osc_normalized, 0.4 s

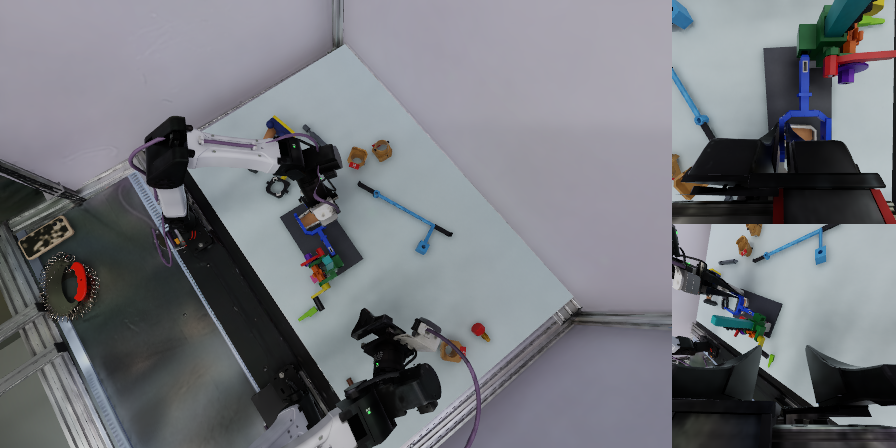R 279 -241 192, 58 57 -58, 35 -82 -45, 71. L 339 58 82, -5 -70 -72, -100 8 -1, 8. Camera 217 -169 955, 15 21 -97, 81 -59 0

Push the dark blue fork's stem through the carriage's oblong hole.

[0.000, 0.000, 0.000, 0.000, 0.000, 0.000, -0.68, -0.002, -0.014, -0.003, -0.009, -0.006, 0.000, 1.00]
